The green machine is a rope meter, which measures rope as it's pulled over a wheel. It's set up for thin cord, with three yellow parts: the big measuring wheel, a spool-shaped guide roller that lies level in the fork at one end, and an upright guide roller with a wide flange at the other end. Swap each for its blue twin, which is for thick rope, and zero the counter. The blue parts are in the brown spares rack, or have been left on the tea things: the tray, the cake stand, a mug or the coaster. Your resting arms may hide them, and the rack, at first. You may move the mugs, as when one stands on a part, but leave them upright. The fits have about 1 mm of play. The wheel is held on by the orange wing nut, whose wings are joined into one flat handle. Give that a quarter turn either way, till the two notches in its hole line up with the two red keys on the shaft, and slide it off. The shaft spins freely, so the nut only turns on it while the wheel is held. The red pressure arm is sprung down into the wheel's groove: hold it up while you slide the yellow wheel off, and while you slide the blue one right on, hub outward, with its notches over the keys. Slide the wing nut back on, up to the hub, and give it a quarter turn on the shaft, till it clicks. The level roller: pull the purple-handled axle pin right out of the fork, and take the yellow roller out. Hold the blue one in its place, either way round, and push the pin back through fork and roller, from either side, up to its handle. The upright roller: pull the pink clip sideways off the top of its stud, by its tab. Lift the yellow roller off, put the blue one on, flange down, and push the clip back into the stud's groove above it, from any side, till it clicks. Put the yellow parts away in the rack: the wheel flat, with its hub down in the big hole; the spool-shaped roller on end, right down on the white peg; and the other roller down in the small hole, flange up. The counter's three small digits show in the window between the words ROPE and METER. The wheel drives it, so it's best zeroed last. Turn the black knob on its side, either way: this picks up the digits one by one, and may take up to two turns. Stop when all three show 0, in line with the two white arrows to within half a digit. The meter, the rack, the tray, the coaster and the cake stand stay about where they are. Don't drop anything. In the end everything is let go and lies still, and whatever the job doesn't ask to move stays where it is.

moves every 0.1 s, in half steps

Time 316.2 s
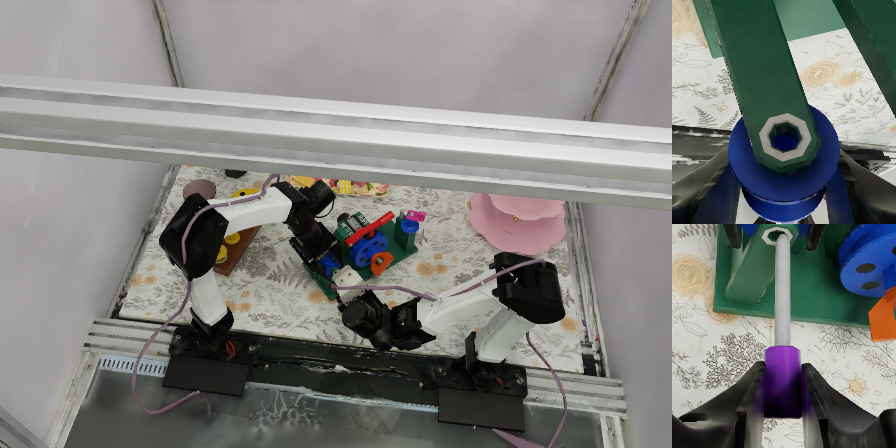C552 R506792429462535586579464549018 L495796447535594498580472553039

R486496505
R486496508
R487496509
R488496511
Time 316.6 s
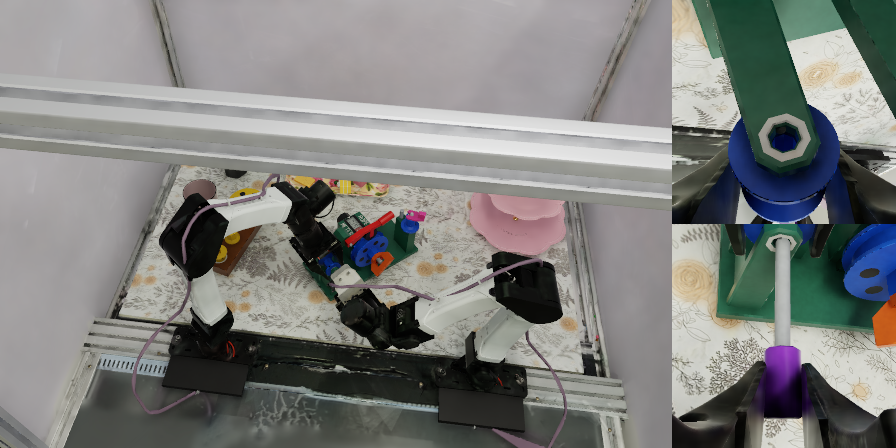C552 R505792430462535586580465550018 L495796447535594498580472553039

R490496510
R490496510
R491498511
R491498509
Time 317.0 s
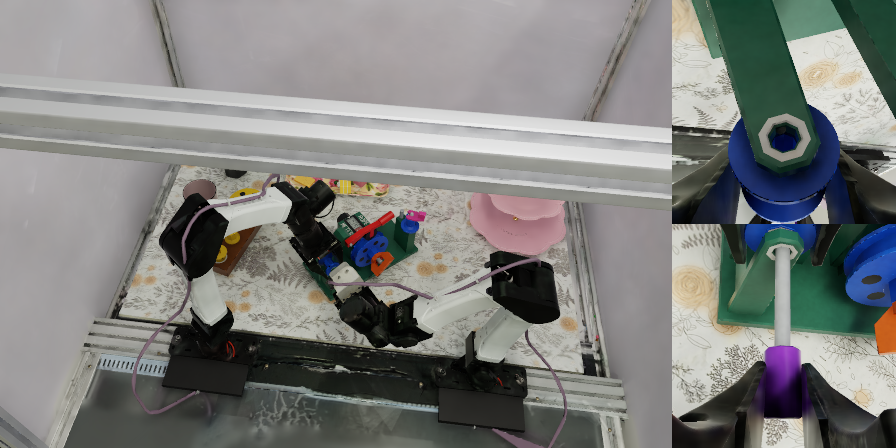C552 R504792431462535586580466550018 L495796447535594498580472553039

R493498505
R495498503
R497498502
R497498502
